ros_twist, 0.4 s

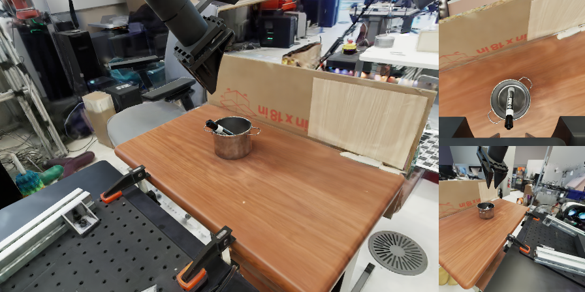R 507 73 181, 54 -11 -84, -28 -96 -6, 33. Camera 188 -346 371, 53 66 -54, 74 -67 -9

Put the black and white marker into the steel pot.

twist: {linear: {x: -0.001, y: 0.000, z: -0.007}, angular: {x: 0.00, y: 0.02, z: 0.00}}
gripper: {position: 0.033}
